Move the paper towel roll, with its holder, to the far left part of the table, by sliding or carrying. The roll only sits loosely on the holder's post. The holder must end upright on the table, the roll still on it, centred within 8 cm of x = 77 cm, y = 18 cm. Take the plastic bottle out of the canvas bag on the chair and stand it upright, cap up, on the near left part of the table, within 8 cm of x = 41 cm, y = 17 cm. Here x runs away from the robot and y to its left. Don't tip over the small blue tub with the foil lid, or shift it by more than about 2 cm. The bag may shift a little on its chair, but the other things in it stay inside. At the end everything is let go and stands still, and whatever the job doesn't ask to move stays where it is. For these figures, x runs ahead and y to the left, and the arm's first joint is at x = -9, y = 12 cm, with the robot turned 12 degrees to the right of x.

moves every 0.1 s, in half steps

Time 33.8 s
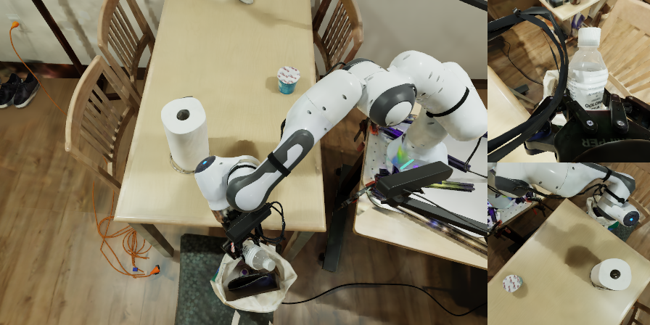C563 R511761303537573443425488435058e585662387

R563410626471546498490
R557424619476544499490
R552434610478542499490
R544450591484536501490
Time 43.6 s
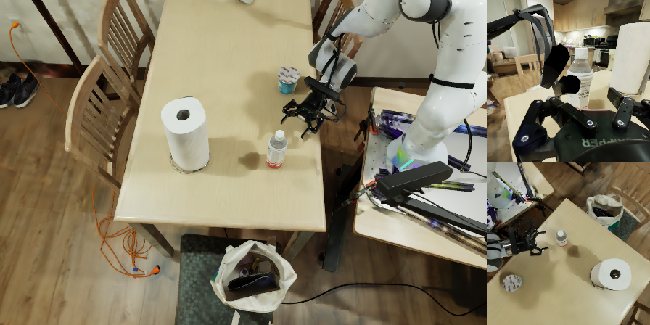C563 R544751410437506423423499563087e622634444

R502490504
R502492501
R502496501
hold
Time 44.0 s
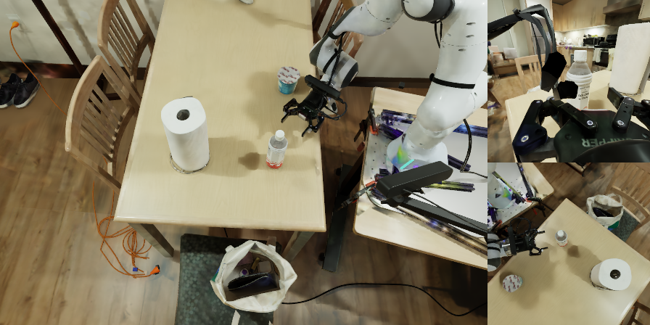C563 R544750410436506423423500564087e623633443

hold
hold
hold
hold
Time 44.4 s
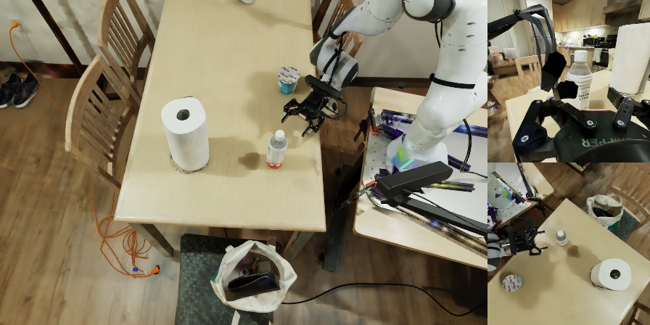C563 R544750410436506423423500564087e623633443

hold
R497504500
R497504500
R497504500
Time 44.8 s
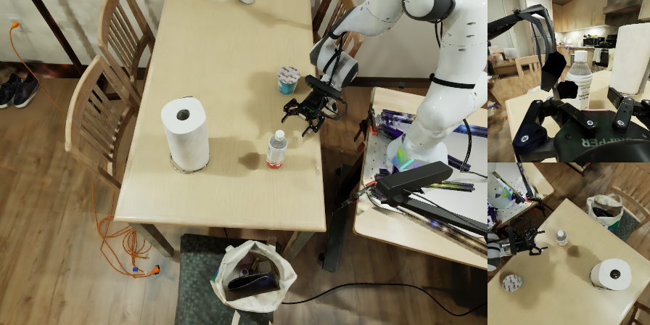C563 R544750410436506423423500564087e623633443

R497504500
R497504500
R497504500
R497504500
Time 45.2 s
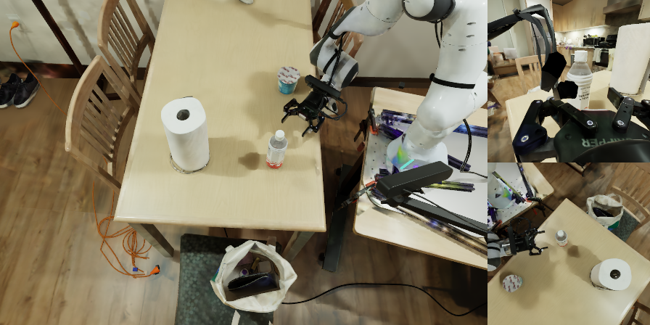C563 R544750410436506423423500564087e623633443

R497504500
R497504500
R497504500
R497504500
R497502500
done
